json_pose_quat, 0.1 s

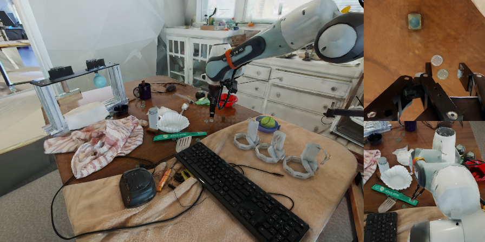R 707 -298 52, 3 1 -100, -31 95 0, 37. Camera 372 515 522, 47 -72 -51, -84 -54 -2
{"arm": {"position": [0.707, -0.298, 0.052], "rotation": [0.017, -0.155, 0.988, 0.005], "gripper": 0.037}}

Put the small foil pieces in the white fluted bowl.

{"arm": {"position": [0.710, -0.302, 0.044], "rotation": [-0.001, -0.146, 0.989, 0.000]}}
